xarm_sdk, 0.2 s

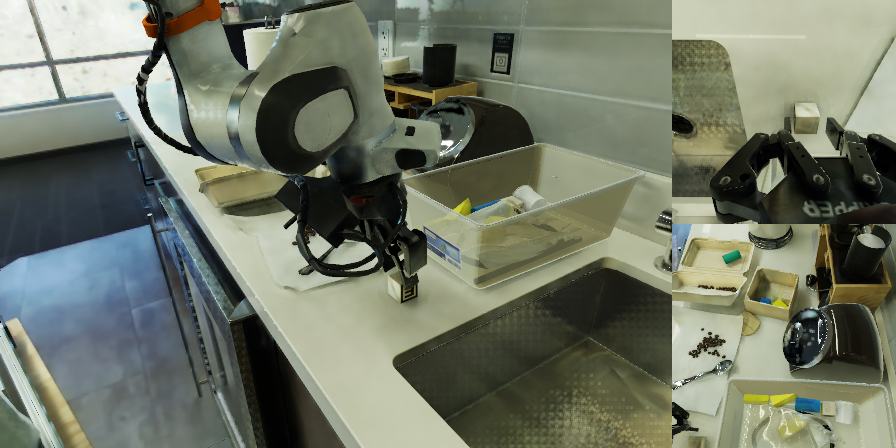R 488 -126 42, 26 -8 -96, 28 96 0, 47. Camera 79 -440 377, 61 65 -45, 70 -71 -6
arm.set_servo_cartesian([487.6, -125.6, 41.9, -179.9, 15.7, 163.8])
arm.set_gripper_position(458)

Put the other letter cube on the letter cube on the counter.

arm.set_servo_cartesian([488.7, -109.6, 94.4, -179.8, 15.2, 163.7])
arm.set_gripper_position(459)
